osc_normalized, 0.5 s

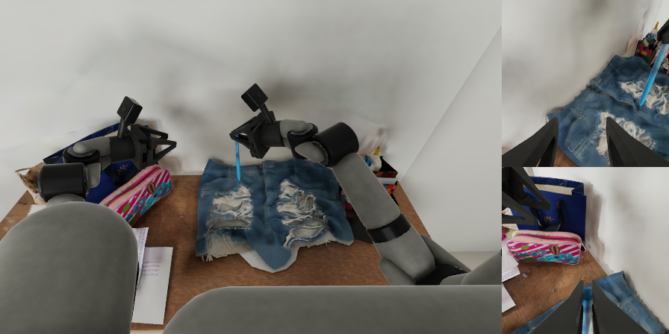R 538 97 317, 44 82 -36, 88 -47 0, 6. L 538 264 300, 63 -70 -33, -75 -67 -1, 39. Base. Camera 62 60 687, 70 0 -71, 0 -100 0

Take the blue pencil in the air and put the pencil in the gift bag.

[0.000, 0.000, 0.000, 0.000, 0.000, 0.000, 1.00, -0.175, -0.724, -0.193, -0.098, -0.045, -0.189, 0.09, 0.000, 0.000, 0.000]
